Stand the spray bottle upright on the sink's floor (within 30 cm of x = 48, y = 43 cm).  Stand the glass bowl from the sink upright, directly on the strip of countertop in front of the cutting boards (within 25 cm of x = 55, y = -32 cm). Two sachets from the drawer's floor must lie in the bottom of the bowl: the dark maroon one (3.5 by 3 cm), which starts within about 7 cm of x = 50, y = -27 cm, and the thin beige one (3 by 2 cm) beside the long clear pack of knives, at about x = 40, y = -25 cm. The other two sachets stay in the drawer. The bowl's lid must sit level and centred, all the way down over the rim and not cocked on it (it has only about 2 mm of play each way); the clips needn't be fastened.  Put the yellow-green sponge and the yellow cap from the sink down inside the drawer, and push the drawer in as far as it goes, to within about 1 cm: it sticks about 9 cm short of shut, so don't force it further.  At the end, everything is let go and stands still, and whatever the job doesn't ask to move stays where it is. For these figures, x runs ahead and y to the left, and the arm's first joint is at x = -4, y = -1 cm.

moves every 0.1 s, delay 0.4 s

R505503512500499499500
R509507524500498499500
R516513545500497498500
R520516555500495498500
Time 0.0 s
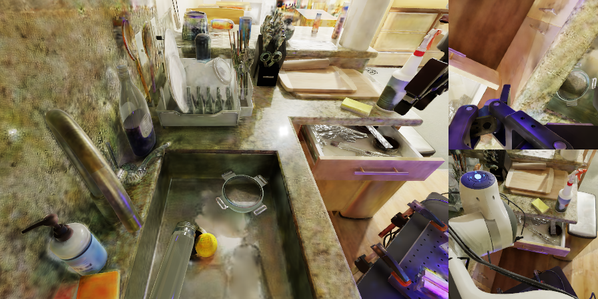C543 R602560347481598498415483450089e692482257

R523517561501495497500
R523516562501495497500
R522516561501495497500
R522517561500495498500
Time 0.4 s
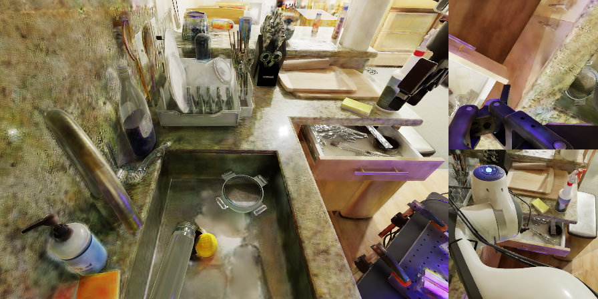C543 R607563358483598498417484447089e688478264

R523517562500495497500
R522517561501494497500
R522516561501494497500
R523517561500495498500
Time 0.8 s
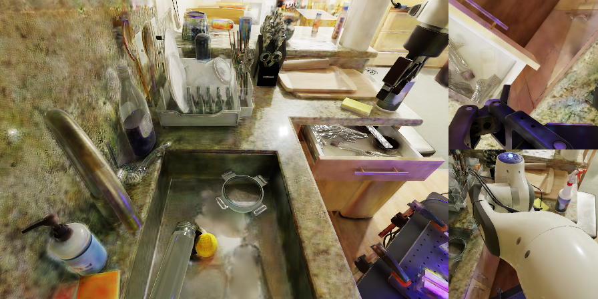C543 R616570383487599498420488441089e677473281

R523517562500495498500
R521517562500495498500
R521518560500495497500
R522519560500495497500
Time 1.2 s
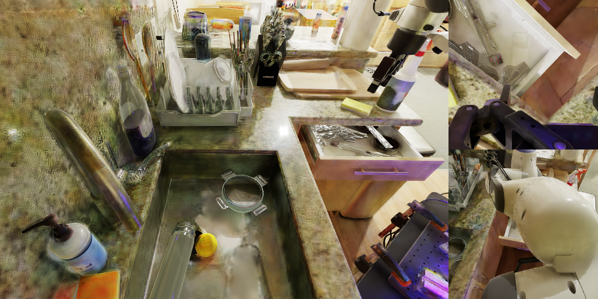C543 R626578408491600499425493435089e666473301

R521522559500495498500
R520525558500495498500
R518526551500495498500
R515526544500496498500
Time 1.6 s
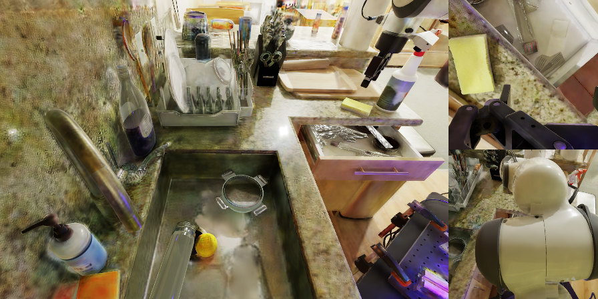C543 R636586433495600499430496429089e656479322

R509520529500497499500
R506514519
R502505507
R501501502
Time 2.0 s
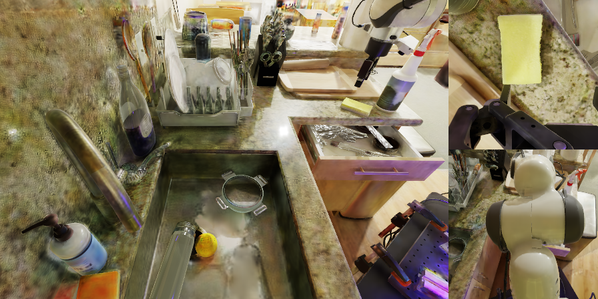C543 R644596455499600500435499424089e651492340

hold
hold
hold
R499513501
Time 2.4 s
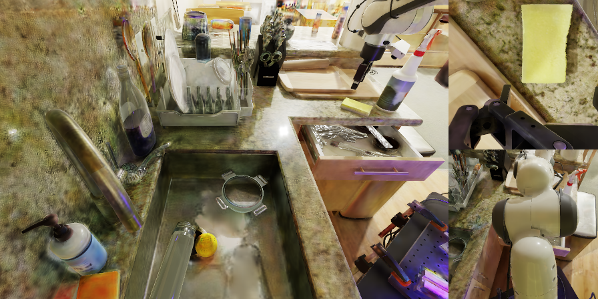C543 R646602462500600500436500423089e650499348

R498526503
R498544505
R498550505
R499538503
R499525502
R499508501500500500460
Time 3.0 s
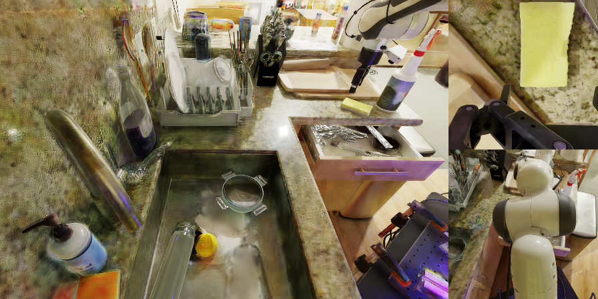C543 R646608462500600499436499423089e650501349

R500503501500500500460
R501501501501500500460
R501501501501500500460
R500501500500500500460
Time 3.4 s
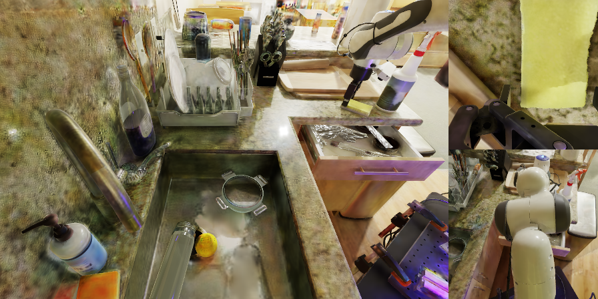C543 R645622463500600499436499423088e648507354

R500501500500500500460
R500500500500500500460
R500500500500500500460
hold
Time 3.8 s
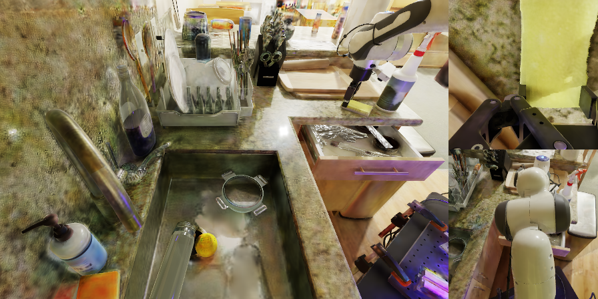C543 R645622463500600500436500423058e648507354

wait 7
R499491498500499500490
R498482496500498500490
R491482484500494500490
R487490473500490499490
R477500456500483499490
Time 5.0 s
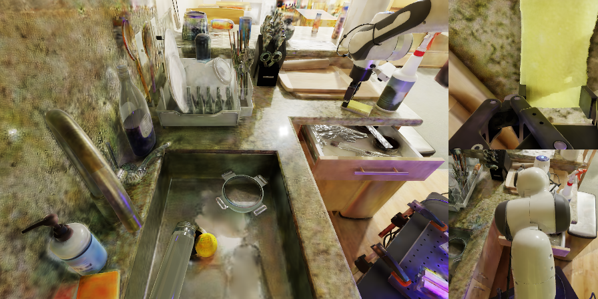C543 R645622463500600500437500423058e648506353

R471500447501479499490
R468498440500477500490
R468498439501476500490
R469500441500477500490
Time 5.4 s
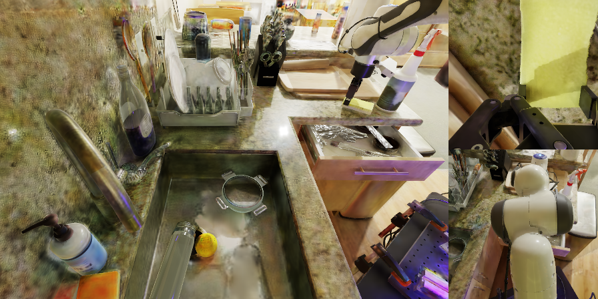C543 R640617456500600499447499415058e648500348

R470500443501478500490
R475505453501481500490
R481511462501485500490
R489527476500490499490
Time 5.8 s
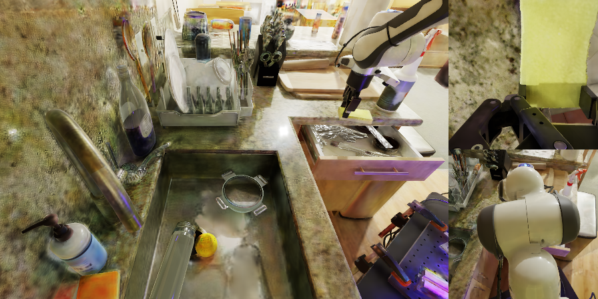C543 R626617432500600499478499402058e648488335

R492536486500494500490
R497553496
R499563500
R500557502
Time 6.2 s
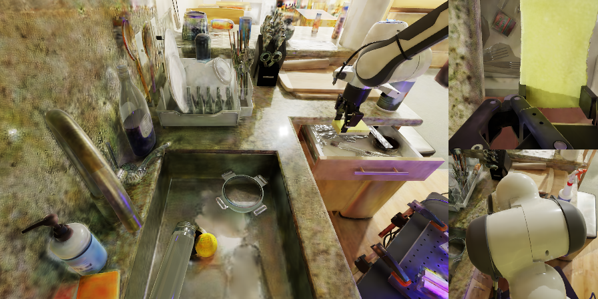C543 R616620413500600499504499400058e648483327

R498544503
R498524502
R499517501
R499508501500500500519
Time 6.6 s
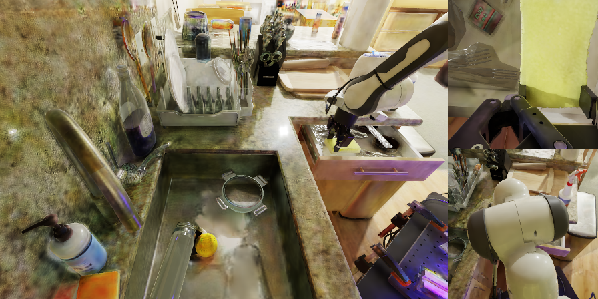C543 R616642410500600499507499400058e643491336

R499502501500500500519
R499499501500500500519
R500499500500500500513
hold
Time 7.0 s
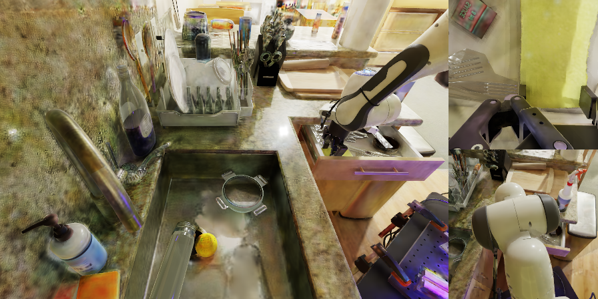C543 R615653411500600499507499400058e640498343

hold
hold
hold
hold
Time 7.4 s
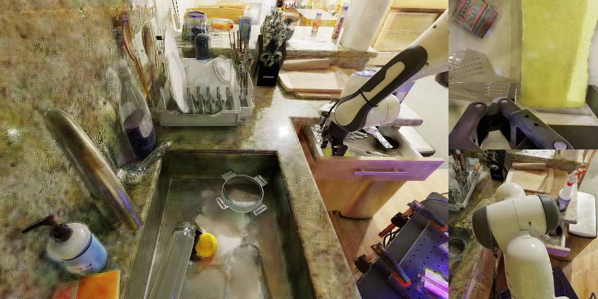C543 R615653411500600500507500400078e640498343

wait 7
R500487500
R500475500
R500453499
R501442499
R498437497
R497440496
R487453491500498499500
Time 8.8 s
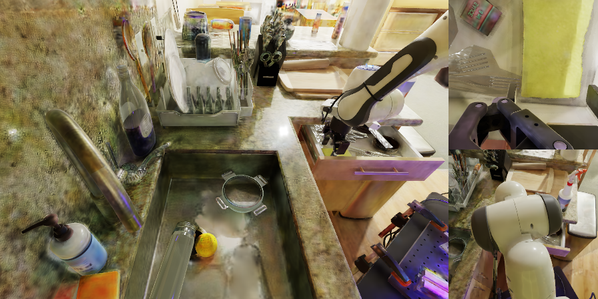C543 R615646411500600500507500400078e642494339

R480463488500497499500
R467478481500495500500
R459485477500494500500
R450494472500494500500
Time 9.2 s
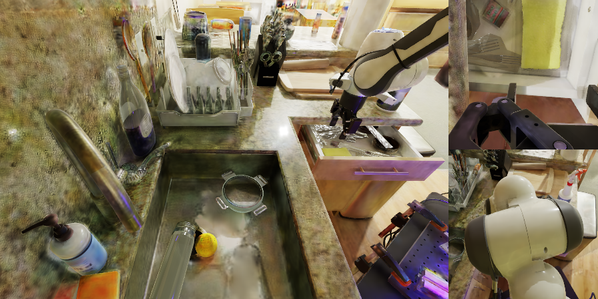C543 R613621410500600500508500400078e648482325

R445498470500494499500
R443501469500493500500
R444502471500493500500
R444502471500493500500
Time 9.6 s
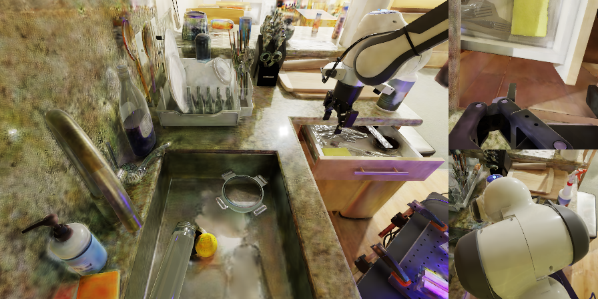C543 R599611402500600500516500401078e648479318

R443501472500493499500
R443501471500493499500
R443501472500493500500
R443501471500493500500
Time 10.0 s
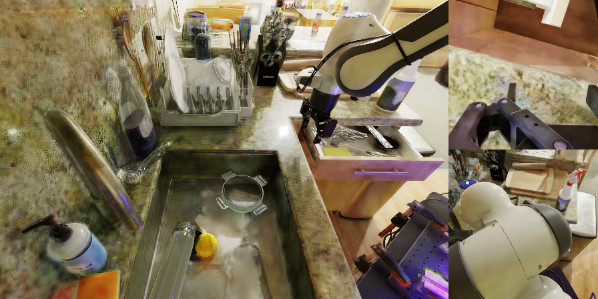C543 R576611388500600500526500404078e643480315

R443501471500493500500
R443502471500493499500
R443503471500493500500
R444509473500492500500
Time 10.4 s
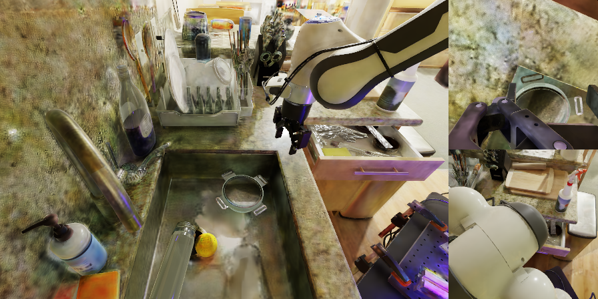C543 R552611375500600500537500407078e634483316

R446515473500492500500
R460524481500493499488
R470528487500493499488
R486525496500495500490
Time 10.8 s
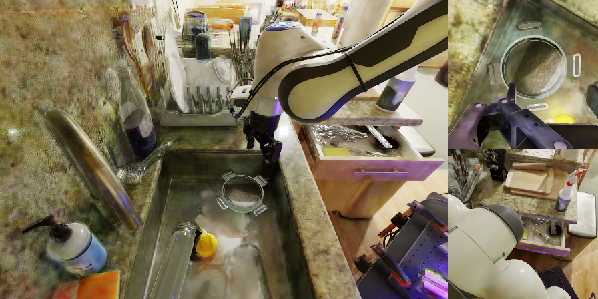C543 R529612362500600500547500412078e624489316

R491521499500497501500
R497511500
R498504500
hold
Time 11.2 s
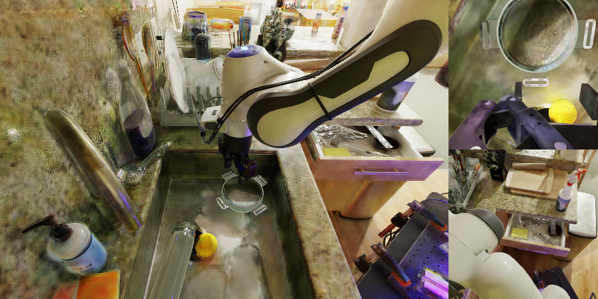C543 R515621354501600500556499417065e614498318

hold
hold
hold
R496511498
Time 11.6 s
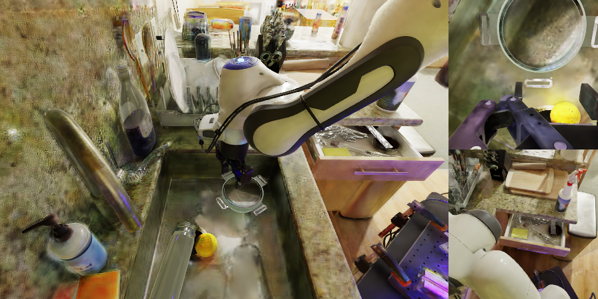C543 R513625354500600500557500418065e611502319

R492522497
R486540494
R482549493
R485547494
R489541497
R496526501
R498519502
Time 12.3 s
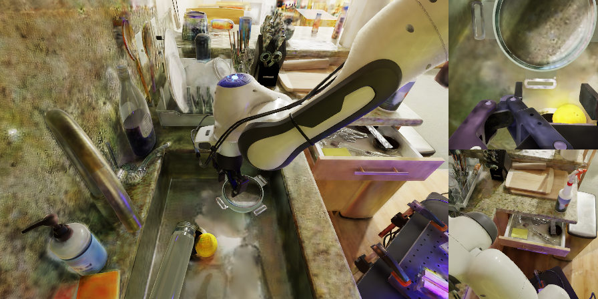C543 R510636351500600499558500418065e607508320

R499508501500500500460
R499502501500500500460
R499500501500500500460
R500500500500500500460
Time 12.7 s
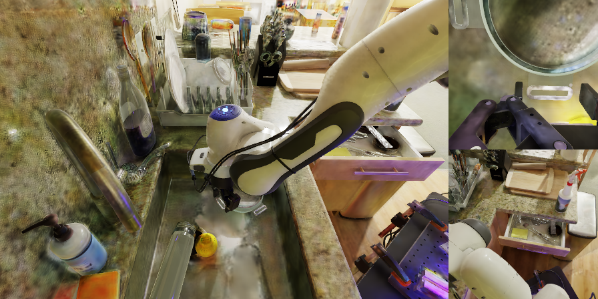C543 R507651350500600500558500418065e601518322

R500500500500500500460
R500500500500500500460
R500494500500500500460
R500487500
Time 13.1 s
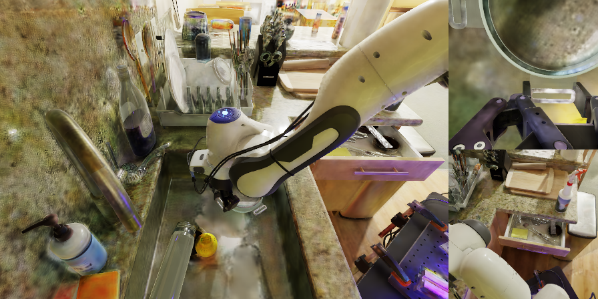C543 R507652350500600500558500418050e600520322

R493478493
R486475487
R484471485
R487468489
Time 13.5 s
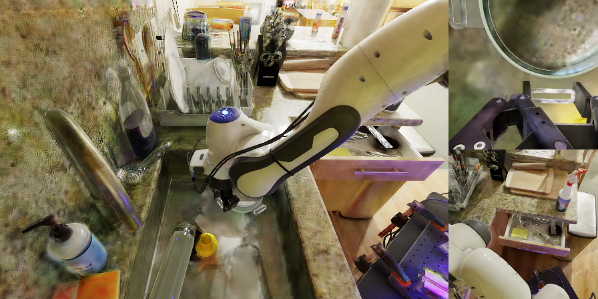C543 R506651350500600500558500418050e600519321

R495454496
R499444498
R504446502
R507456504499501499490
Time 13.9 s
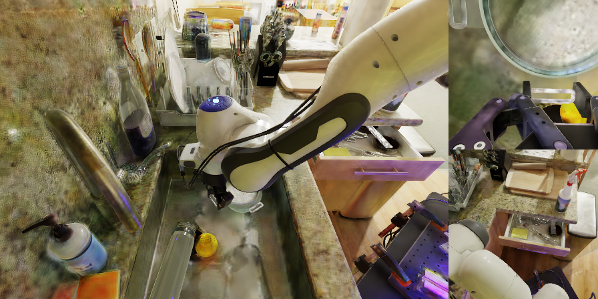C543 R501641346500600500558500419050e601515319

R513476515499503500490
R518485522500504500490
R530494538500505500490
R536497547500506500490
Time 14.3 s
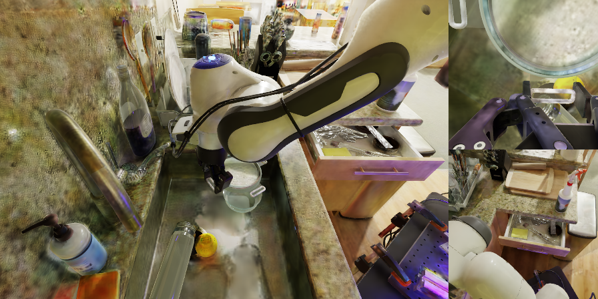C543 R500620346500600500557500418050e606506317

R541500554499507501490
R541500553500507501490
R540499551500507501490
R539499551500507501490
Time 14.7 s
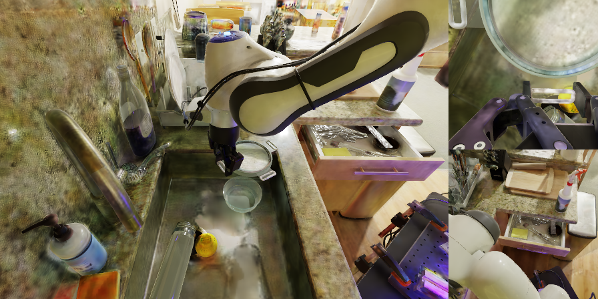C543 R509614358501600500552500414050e612501319

R534501546499506501490
R530504539500505500490
R516512522500504500490
R507519511
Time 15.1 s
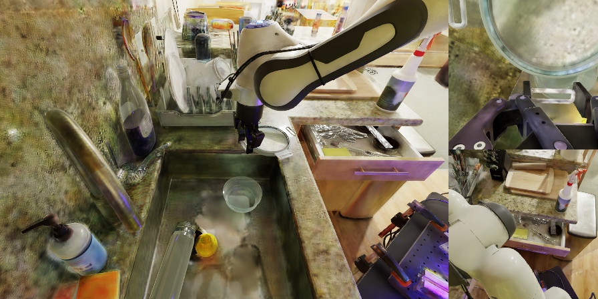C543 R527614381501600500542500409050e619498325

R501521503
R500516502
R500508501
R499505500
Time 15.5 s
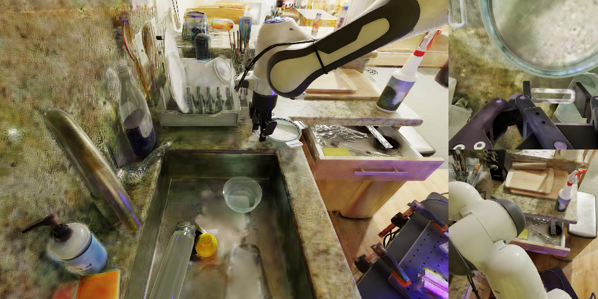C543 R537617395501600500536499407050e622498330

R499502500500500500516
R499501500500500500516
R500501501500500500516
R500500501500500500511
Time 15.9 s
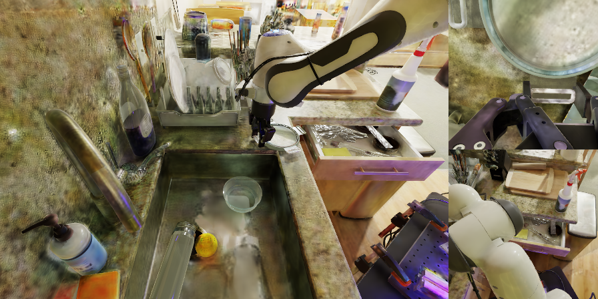C543 R538623396501600499536499407050e621501331

hold
hold
hold
hold
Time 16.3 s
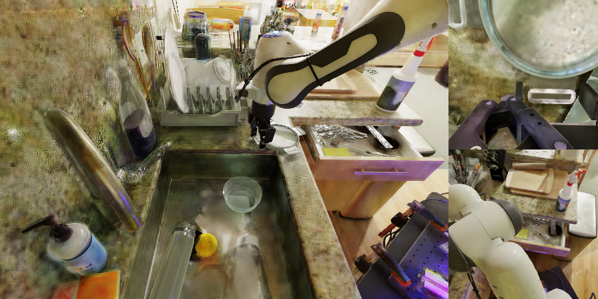C543 R538623395501600499536499407065e621501331

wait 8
R500488499
R499476498
R497471490501503500500
R495476483502505500500
R490490466503508500500
R486496457505512500500
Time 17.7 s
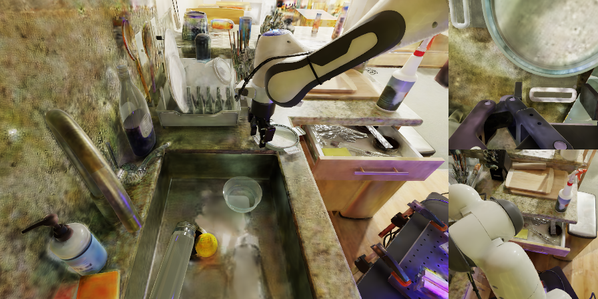C543 R537621396500600500536500407066e621500331

R482499445506515500500
R480500441507516500500
R479503440507517500500
R480505441507518501500
